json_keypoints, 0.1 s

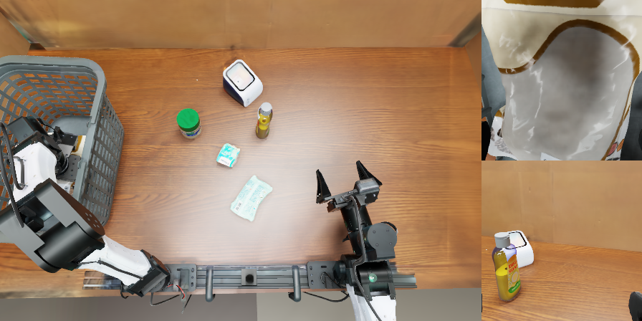R 242 -212 199, 98 20 0, 20 -98 1, 98. L 285 530 76, 5 35 -93, -5 -93 -36, 97. Camera 29 34 896, 33 -1 -95, -2 -100 0
{"right": {"points": [123.9, -235.8, 199.6, 229.9, -154.3, 199.1, 253.2, -270.0, 199.8]}, "left": {"points": [278.6, 487.7, 187.8, 282.0, 475.5, 55.0, 287.9, 584.6, 96.5]}}

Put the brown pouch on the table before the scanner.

{"right": {"points": [123.9, -235.8, 199.6, 230.0, -154.4, 199.2, 253.2, -270.1, 200.0]}, "left": {"points": [277.8, 481.4, 182.4, 279.7, 464.1, 49.9, 287.1, 575.5, 87.9]}}
